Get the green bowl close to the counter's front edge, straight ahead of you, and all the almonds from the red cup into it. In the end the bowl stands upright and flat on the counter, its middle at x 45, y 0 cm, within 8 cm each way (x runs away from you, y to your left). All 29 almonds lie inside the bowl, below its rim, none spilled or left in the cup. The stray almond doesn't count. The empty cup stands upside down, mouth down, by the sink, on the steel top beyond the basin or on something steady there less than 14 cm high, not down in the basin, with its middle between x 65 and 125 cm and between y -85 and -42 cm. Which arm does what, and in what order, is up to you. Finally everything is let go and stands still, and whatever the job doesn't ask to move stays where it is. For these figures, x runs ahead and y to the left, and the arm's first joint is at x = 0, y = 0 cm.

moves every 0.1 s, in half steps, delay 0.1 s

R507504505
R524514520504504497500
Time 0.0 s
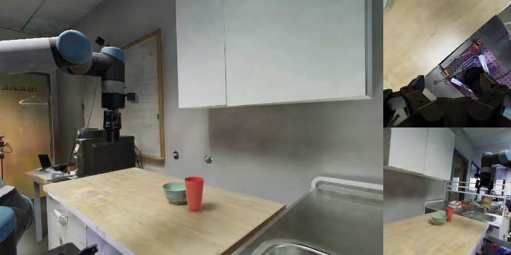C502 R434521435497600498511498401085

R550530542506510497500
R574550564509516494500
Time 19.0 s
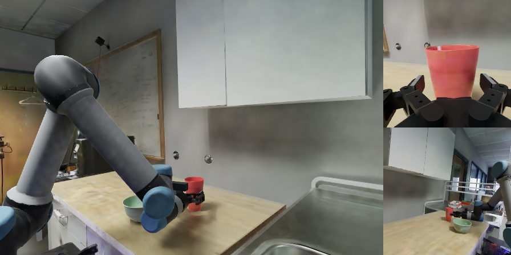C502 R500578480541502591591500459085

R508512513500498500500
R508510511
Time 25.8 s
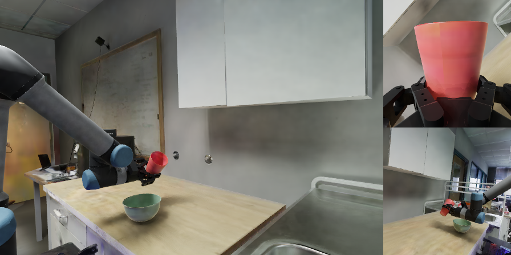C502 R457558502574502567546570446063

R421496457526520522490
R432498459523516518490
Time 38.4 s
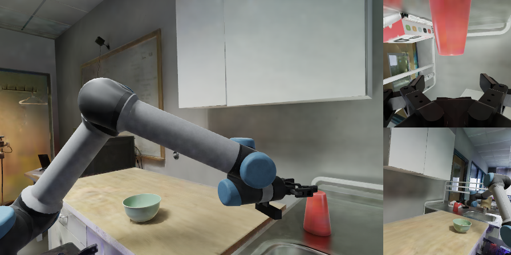C502 R594559431593505536464500593085

done
